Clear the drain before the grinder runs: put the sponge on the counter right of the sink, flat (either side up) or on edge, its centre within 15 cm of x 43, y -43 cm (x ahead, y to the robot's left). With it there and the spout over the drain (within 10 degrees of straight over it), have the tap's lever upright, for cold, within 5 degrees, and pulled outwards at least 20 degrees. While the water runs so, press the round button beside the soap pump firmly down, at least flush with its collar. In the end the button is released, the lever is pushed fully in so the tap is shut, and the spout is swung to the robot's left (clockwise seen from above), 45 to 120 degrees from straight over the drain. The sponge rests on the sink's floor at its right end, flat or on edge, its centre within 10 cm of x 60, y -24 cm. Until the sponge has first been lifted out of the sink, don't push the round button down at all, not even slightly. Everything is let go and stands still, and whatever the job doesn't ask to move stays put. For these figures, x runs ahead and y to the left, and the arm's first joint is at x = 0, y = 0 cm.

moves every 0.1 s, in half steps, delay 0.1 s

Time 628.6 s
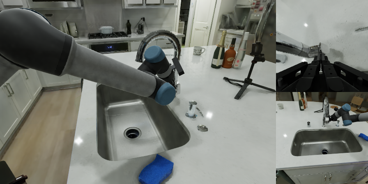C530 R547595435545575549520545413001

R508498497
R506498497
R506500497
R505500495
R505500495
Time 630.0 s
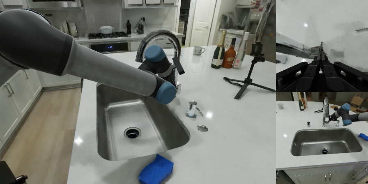C530 R547594436545575549519545413001

R497482536
R504490529
R513496522
R518502519
R512502514
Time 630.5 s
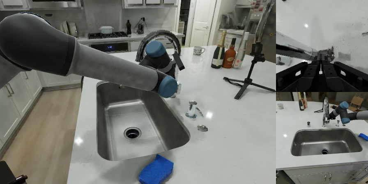C530 R549591441545575549519545413001

R511504510
R511506506
R513506506
R513506506
R507504505
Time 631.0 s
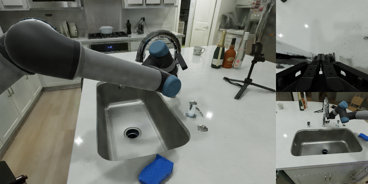C530 R553592442545575549519545413001

R506508499
R503510496
R503512494
R501510496
R501512494
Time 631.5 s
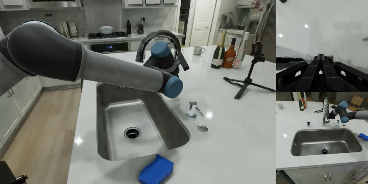C530 R554593441545574549519545413001

R501512494
R501512496
R501510496
R501512496
R499510496
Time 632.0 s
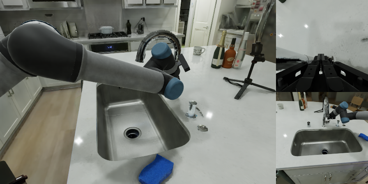C530 R555593440545574549519545413001

R499510496
R499510496
R499506496
R498506498
R498506498
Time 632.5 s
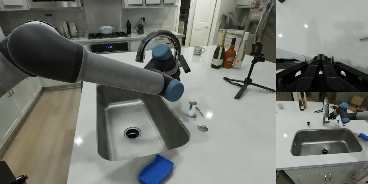C530 R555595439545575549519545413001

R498504498
R499506496
R499504496
R500502498
hold
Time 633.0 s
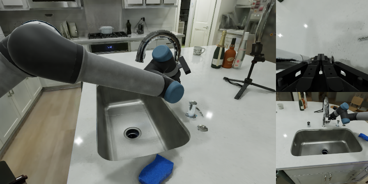C530 R555596438545575549519545413001

hold
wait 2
R502472486
R504444472500500502499
R507448465497500504499
R506476469495498503499
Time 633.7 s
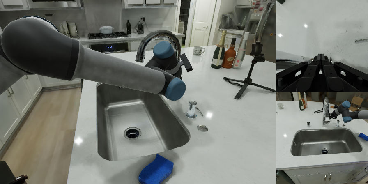C530 R556590434545575549519545413001

R506496469
R506494469498498502499
R506494469497498504499
R506494469
R506494469495498503499
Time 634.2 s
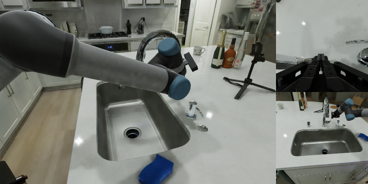C530 R557589427542578547519543412001

R506494473
R506494475496498501499
R508492473498498502499
R508492469
R507494467497500504499
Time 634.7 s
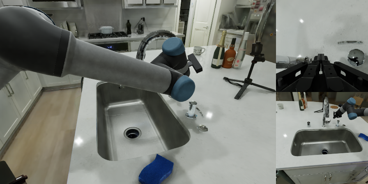C530 R559590420539580545519541411001

R506494469495500503499
R506494469
R508494469496498501499
R508494473
R508494473498498502499
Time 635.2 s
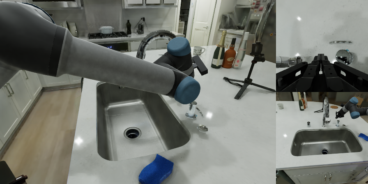C530 R561590412537583543519539410001

R506492473498498502499
R506492469495498503499
R506494469
R508494469497498504499
R508494469498498502499
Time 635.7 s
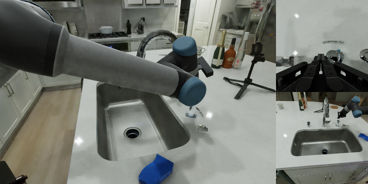C530 R562591406534584541519537409001

R508494469495498503499
R506494473
R508494473498498502499
R508496471498498502499
R508496469
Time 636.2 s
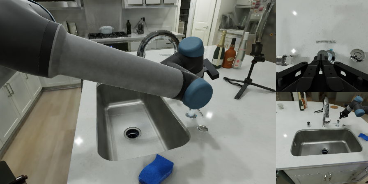C530 R564591400532586540520535409001

R508496469496500501499
R508496469496498501499
R508498469
R510498469498498502499
R510496475
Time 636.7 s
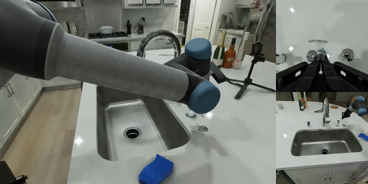C530 R566592391529588538520533408001

R509504479498500502499
R508514483
R509522481498498502499
R509524481
R509526481
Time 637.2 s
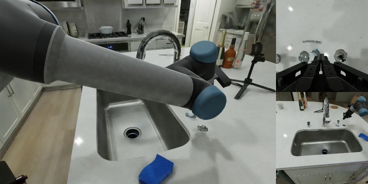C530 R568595387528589537521532407001

R508528483498500502499
R509530481
R506526485
R508526489
R507532493
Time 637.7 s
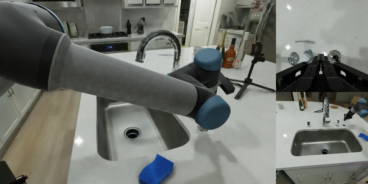C530 R569600383527589536521531407001

R507538493
R507534493
R507532493
R507530493
R507528495
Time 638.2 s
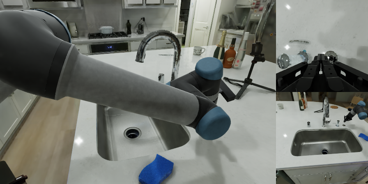C530 R571606382527589536520531407001

R507524495
R505522497
R505516497
R502516498
R502516500
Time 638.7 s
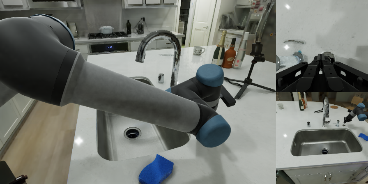C530 R572611380527589536520531407001

R500518500
R500518502
R500516502
R500514502
R500510502
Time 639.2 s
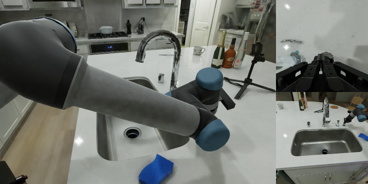C530 R572614380527589536520531407001

R500510502
R500512502
R500512502
R500512502
R500510502
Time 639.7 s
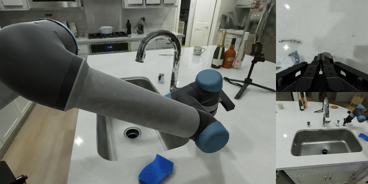C530 R572615380527589536520531407001

R500510502
R500510502
R498510502
R498508502
R498508502
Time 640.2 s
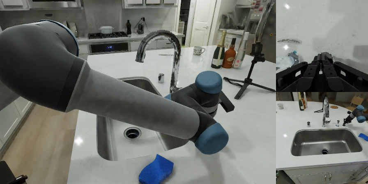C530 R572616380527589536520531407001

R500508502
R500508502
R500508502
R500508502
R500508502
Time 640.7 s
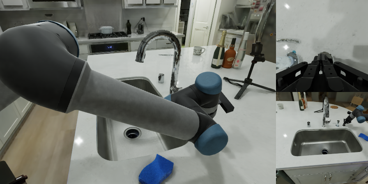C530 R572617380527589536520531407001

R500506502
R500508502
R500508502
R500506502
R498506502
R498506502
R498506502
R498506502
R498506502
R498504502
R498506502
R498476502
R498448502
R490414515502500498499
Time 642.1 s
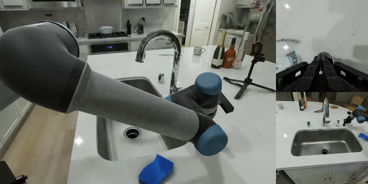C530 R572616380527589536520531407001

R484398528505502497499
R468398552507504493499
R456410567509504491499
R448422580512506488499
R450424582514506488499
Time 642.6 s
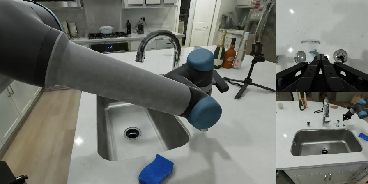C530 R565595391533586540520535409001

R465452566511504491499
R479480548507502495499
R489500535505502495499
R489504535505502495499
R489508533
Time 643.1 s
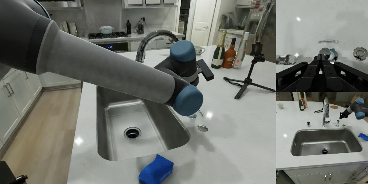C530 R560590402539581544519540410001

R489510533504500499499
R492510531504502499499
R494510531505502497499
R494516531
R494516531503500496499
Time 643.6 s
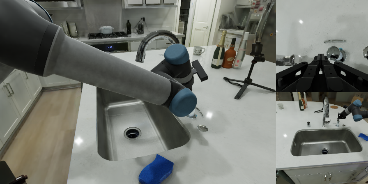C530 R559593408541579546519542411001

R494516531503502496499
R494514531505502497499
R493518533505502497499
R496516532
R497510522
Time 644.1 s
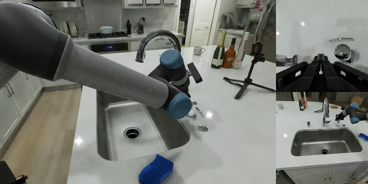C530 R558597414543577548519544412001

R497504524
R496504528502502498499
R495506536
R493506535
R495506536500500498499
